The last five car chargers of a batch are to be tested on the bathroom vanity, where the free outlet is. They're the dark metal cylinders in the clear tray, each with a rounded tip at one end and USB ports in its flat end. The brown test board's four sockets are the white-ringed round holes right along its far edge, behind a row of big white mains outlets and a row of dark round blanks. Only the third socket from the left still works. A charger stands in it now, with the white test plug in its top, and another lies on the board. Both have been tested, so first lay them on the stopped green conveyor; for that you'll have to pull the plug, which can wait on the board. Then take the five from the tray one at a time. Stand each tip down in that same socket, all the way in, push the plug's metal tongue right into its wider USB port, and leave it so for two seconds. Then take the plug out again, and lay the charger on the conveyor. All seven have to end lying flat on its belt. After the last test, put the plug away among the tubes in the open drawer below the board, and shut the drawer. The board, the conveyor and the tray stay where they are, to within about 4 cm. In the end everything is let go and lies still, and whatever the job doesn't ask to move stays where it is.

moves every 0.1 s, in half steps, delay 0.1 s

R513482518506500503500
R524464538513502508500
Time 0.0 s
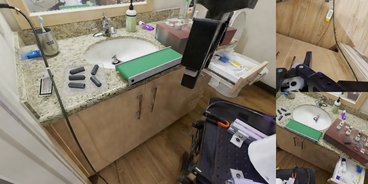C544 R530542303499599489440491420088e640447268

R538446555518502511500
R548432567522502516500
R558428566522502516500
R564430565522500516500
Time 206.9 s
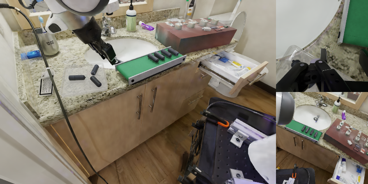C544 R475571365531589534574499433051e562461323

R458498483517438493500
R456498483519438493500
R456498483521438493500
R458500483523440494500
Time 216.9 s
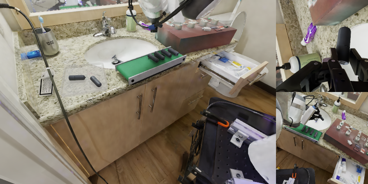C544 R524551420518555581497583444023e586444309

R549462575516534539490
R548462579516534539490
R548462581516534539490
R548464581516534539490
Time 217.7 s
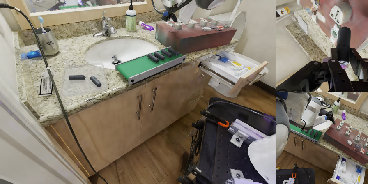C544 R546545437527555579450578462023e590444312

R547484587512536538490
R546488589512538538490
R546490589512538536490
R546492591512538536490
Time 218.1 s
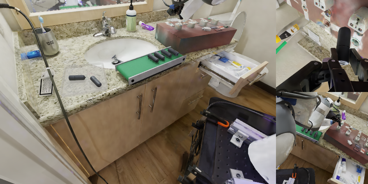C544 R558543447531557576429567479023e592445315

R546492591512536536490
R548494591512536538490
R550496591512536538490
R550496591510536536490
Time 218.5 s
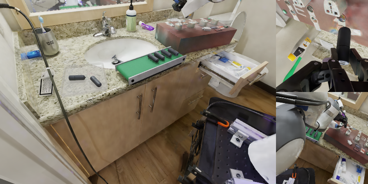C544 R566543454533560573416555493023e593446319

R550498593510536536490
R550502593512536536490
R550504593512536536490
R550512591512538536490
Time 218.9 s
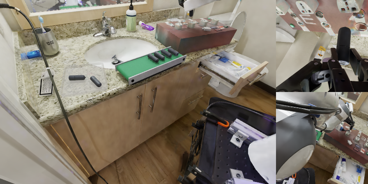C544 R577543463535564569408538511023e595449324

R548516591511538534490
R527514573510526524490
R521518570509524522490
R518522564509524522490
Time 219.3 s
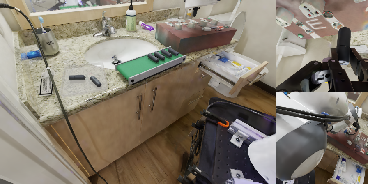C544 R586545471535567565407522528023e596452330

R518522562509524522490
R511516555508518515490
R510516552508516513490
R506514548506514513490
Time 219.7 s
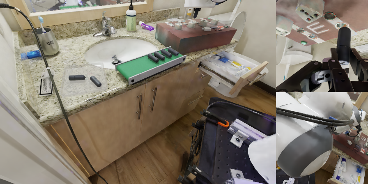C544 R590548476535569563408512538023e597455335

R505514545506512511490
R503512543505512509490
R503512541505512509490
R500510538505510507490
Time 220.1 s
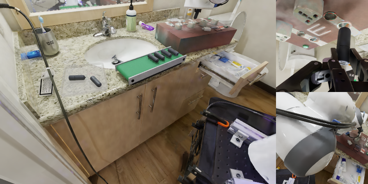C544 R592550478535570562410507542023e598457337

R500510536505508507490
R500510536505508507490
R499508534505508505490
R495506532504506503490
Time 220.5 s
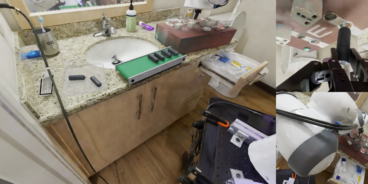C544 R594551480534571562411503546023e598458338

R491504529
R490502527
R490502527
R490502525
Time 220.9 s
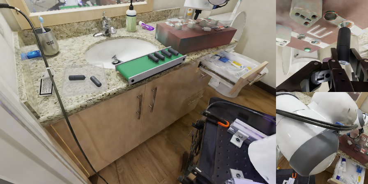C544 R594551481534571561412502547023e598459339

R490502523
R491502517
R494500509
hold
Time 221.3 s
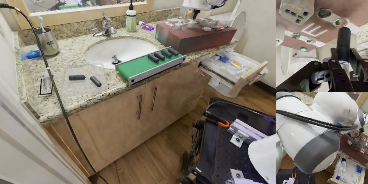C544 R593552484534571562412501547023e597460341

R505498497
R507496495
R507498493
R505498495
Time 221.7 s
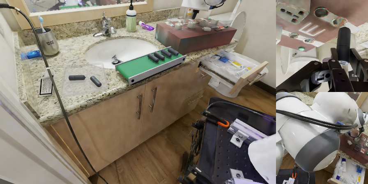C544 R593552484534570562412501547023e597461341

R503498494
R501498494
R501498494
R501498494
R501498494
R501496494495500491490
R501496492489500482490
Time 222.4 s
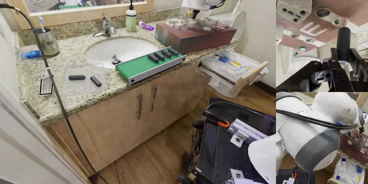C544 R593552484535570562412502548023e597461341

R499496494488500484490
R494494497492498487490
R496496501495496493490
R501498504497496495490
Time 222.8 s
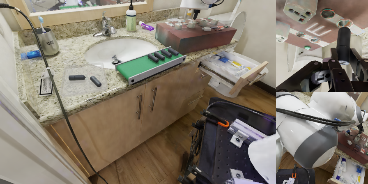C544 R593552482541570558414509549023e595461341

R503498505496496497490
R503498507496496497490
R503498507
R501500506
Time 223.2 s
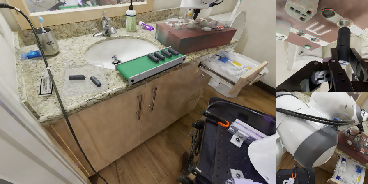C544 R593551483541570558413512548023e595461341

R501502504
R500504502
R500506502
R498506502
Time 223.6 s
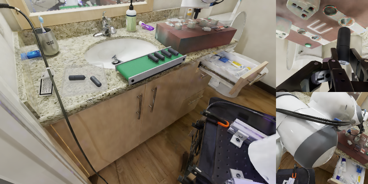C544 R594551483541570558413512548023e595461341

R496504501
R498504502
R497502504
hold
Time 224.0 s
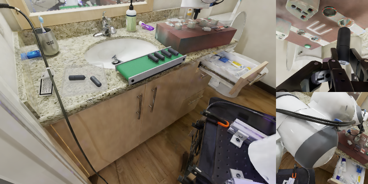C544 R593551483541571558413512548023e595461341

hold
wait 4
R500504500
R500508500
R500510500
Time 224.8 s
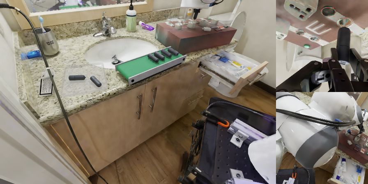C544 R593552483541571558413512548023e595462342

R500510500
R500510500
R500508502
R500508502
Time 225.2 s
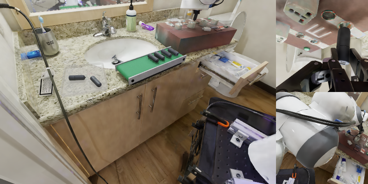C544 R593553483541571557413512548023e595462342

R500508502
R500510502
R500512502
R499514504
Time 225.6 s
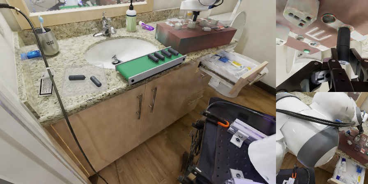C544 R593555483541571557413513547023e595463343

R499518504
R500526502
R500532502
R500534500
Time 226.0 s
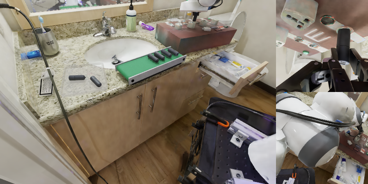C544 R593556483541571557413513547023e595463343

R500538498
R500534498
R502528498
R502524498506500499490
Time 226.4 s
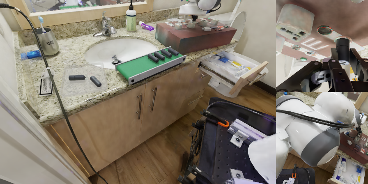C544 R593560483541572556413512547022e595465345

R502520498
R504516499
R503514496
R503514496
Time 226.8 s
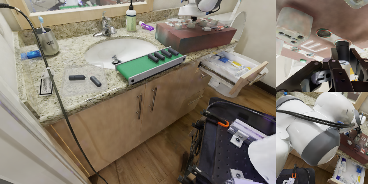C544 R593561484541572557413512547022e594465345

R505514497
R503512496
R503512496
R503512496
R503512496
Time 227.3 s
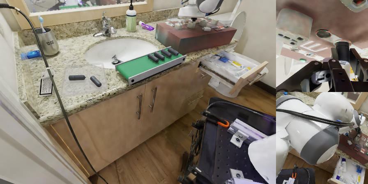C544 R593562484541570558413512547022e594466345

R503510496
R503504496
R503498496
R503494496
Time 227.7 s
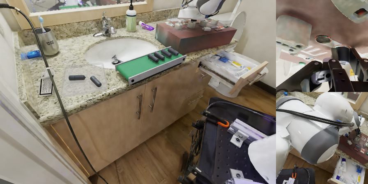C544 R593564484541570559413511547022e593466346

R503494496
R503494496
R503494496
R503494496
R503494496
R503494496
R503494496
R503494496498500500524
R503494496498500500524
R503494496498500500524
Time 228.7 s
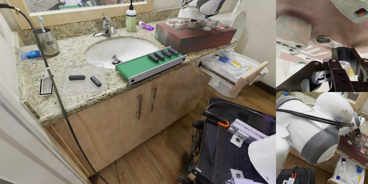C544 R593564484541570558413511547025e593466346

R498494498500500500517
R494492499500498500508
R494492499
R494494499
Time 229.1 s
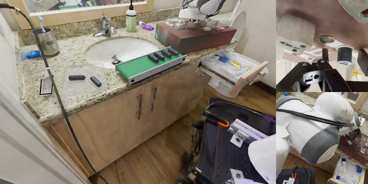C544 R594563483541570558413512548046e594466345

R494498499
R494500499
R494502499
R496502499
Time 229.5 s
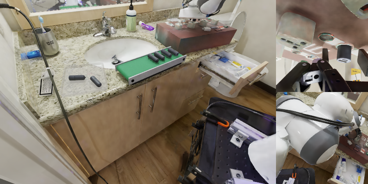C544 R594563483541570558413512547046e594465345

hold
R491484491
R483468479
R482452473496506510500
R483444467493510515500
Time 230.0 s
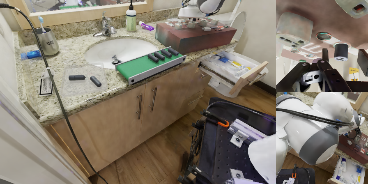C544 R592561482540571558412511547046e594464344

R493440468488518526500
R501442470484522536500
R513448472483524542509
R519450473483524544509
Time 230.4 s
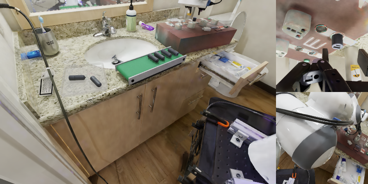C544 R589552478534579550416502554047e596459339

R523456471483526544508
R523460469483526544500
R524464467483526544500
R525468468483526544500
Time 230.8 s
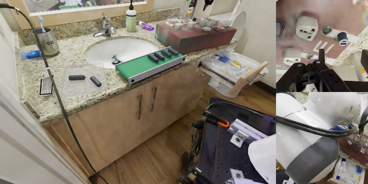C544 R591546472520590539425488565055e601455335

R530472466483528544500
R534474465482528546500
R536480463482528546500
R538482464482528546500
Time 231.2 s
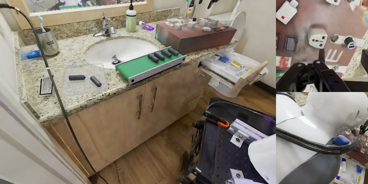C544 R595542466502596528439479576055e606453332

R539488462481528543500
R539492460481528543500
R539498460479528543500
R541502460479528543500
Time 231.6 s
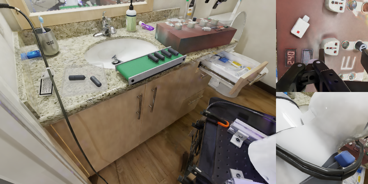C544 R599540459482597519455475585055e611451330

R541508462477530543500
R540512464477530543500
R538518466477530543500
R537526470477530545500
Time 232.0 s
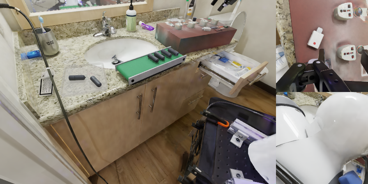C544 R603541452462592511472477593055e615451329

R534536477477530545500
R533544483477530545500
R530550491477528541500
R525548498478524537500
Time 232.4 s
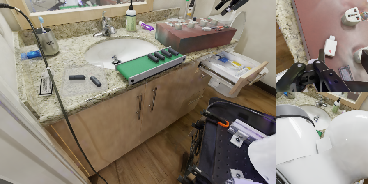C544 R606545446443582507489484598055e620452329

R522542504481522531500
R519530509487516520500
R518524513489514516500
R516520515490514515500
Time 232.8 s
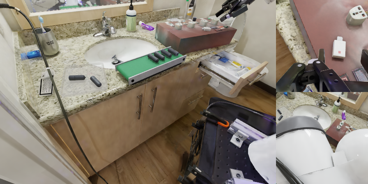C544 R607550444432573506499491600055e625456332

R518520515487514516500
R520524513487516516500
R522526516485516518500
R522524516487516516500
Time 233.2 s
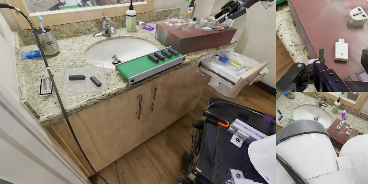C544 R606552443427568506503494600055e626457333

R521518518488514510500
R521512518491510507500
R521506518491508503500
R521504520493508503500
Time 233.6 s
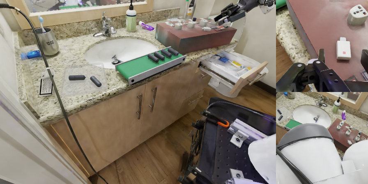C544 R606554443424565506505497600055e628459334

R521504520494508501500
R521506520494508501500
R519506517494508501500
R515508510496504501500
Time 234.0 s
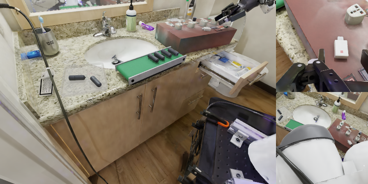C544 R607554444424564507508498600055e628459335

R509506506
R504504503
hold
hold
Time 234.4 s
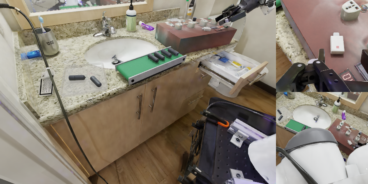C544 R609555446423564507509500600055e630461336

R499498496
R499500496
R499500496
R499500496
R499500496
R499500496
R499500496
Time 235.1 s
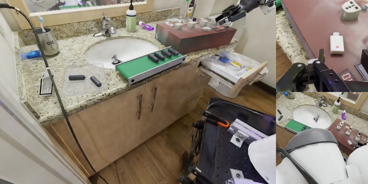C544 R609555446423564507509500600055e630461336

R499498496
hold
hold
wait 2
R501502496
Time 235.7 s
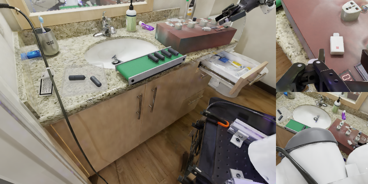C544 R609555446423564507508499600055e629461336

R501502496
R501502496
hold
hold
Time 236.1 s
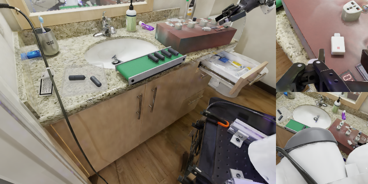C544 R608555445423564507508500600055e629461336

hold
hold
R485514504500502500486
R473526504500502500486
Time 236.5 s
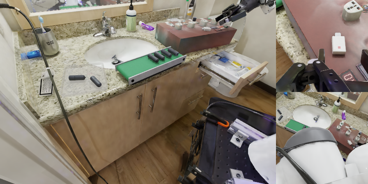C544 R609555445424564507509500600054e629460336

R471526505500502500488
R470528511
R471524516
R475524516
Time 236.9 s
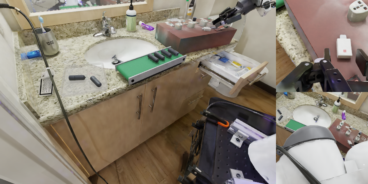C544 R605558443424565505507501600041e628460336

R481518517
R483516519
R483516519504504503500
R480516521504504503500
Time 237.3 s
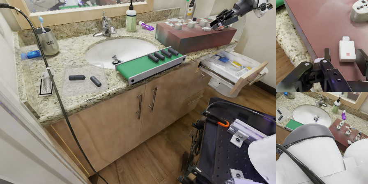C544 R602560443425566504507502600041e627460337

R478518523504504503500
R478520523503504505500
R484516522503504505500
R488514522503506505500
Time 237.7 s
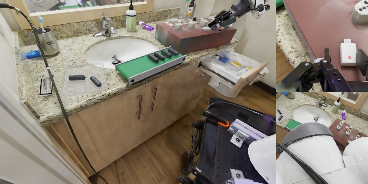C544 R600561443425566504507502600041e626460337

R492514523503506505500
R493514521503504505500
R493514521503504505500
R493514521503504505500
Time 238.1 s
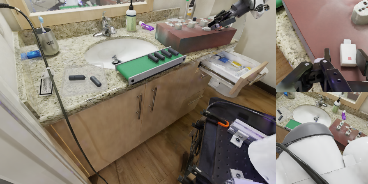C544 R600561443425566505508502600041e626461337

R493514519
R494512513
R494512509
R497508506
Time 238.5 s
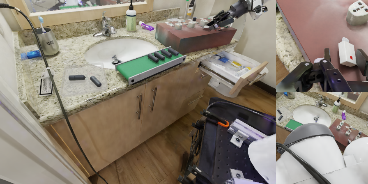C544 R599563445424564507510501599041e627461338

R503498505
R505488505
R506488503
R504490501
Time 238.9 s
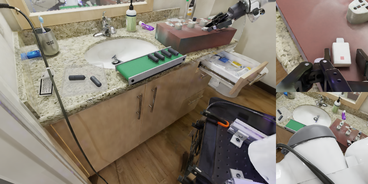C544 R599564446423564507509501600041e627463339

R503492496
R501494494
R501496492
R501496492
R501496492
R513484492
R526470490
R538456490
